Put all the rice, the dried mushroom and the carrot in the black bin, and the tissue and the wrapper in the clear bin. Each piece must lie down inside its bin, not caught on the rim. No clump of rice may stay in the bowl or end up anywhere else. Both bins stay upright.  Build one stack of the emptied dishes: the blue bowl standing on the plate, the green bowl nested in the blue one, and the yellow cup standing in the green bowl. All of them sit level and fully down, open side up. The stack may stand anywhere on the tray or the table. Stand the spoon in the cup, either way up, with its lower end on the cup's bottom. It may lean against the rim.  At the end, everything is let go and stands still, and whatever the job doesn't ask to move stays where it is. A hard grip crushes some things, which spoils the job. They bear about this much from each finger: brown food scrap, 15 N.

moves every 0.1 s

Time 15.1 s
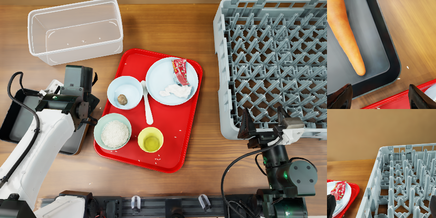C572 R566651302493499600599508507094 L438674306472589537557485581056

L538485513502509503500
L538488512501509503500
L538488512501509503500
L538487512502509503500
L539487512502509503500
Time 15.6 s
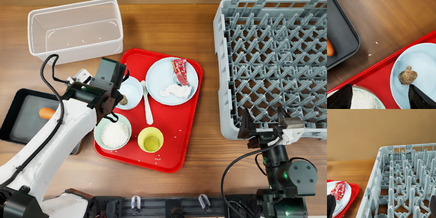C572 R566651302493499600599508507094 L455671310477589540571487569056

L540487511501510503500
L539488511501510503500
L539488512501510503500
L540489512501510503500
L540489512501510503500
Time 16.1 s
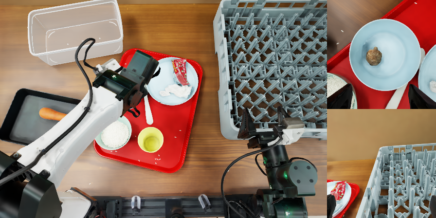C572 R566651302493499600599508507094 L472667315482589542582490557056

L540490513501511502500
L540490514501512502500
L540491514500513503500
L541493515500513503500
L542495516500514503500
